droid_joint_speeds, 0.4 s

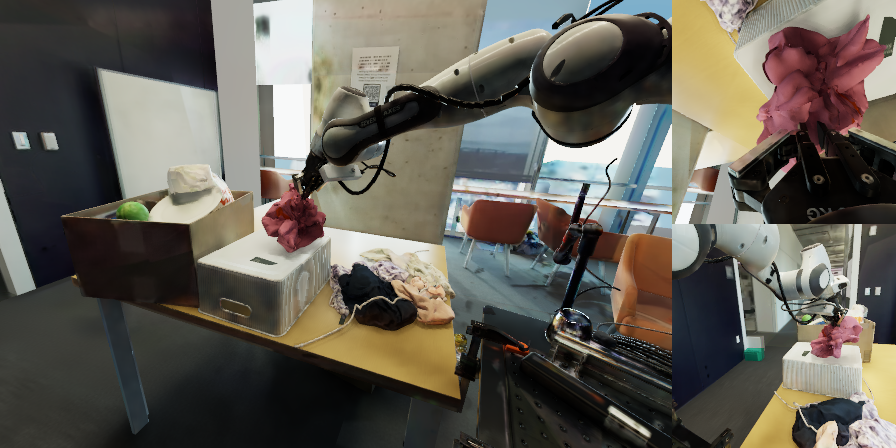R joints -25 63 20 -52 -25 146 10, 892 -229 322, 52 -12 -84, 24 97 1, 17. Camera 379 427 503, 48 -82 -31, -85 -52 5

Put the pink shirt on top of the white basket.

[0.04, 0.20, 0.01, 0.26, 0.00, -0.06, -0.05, 1.00]
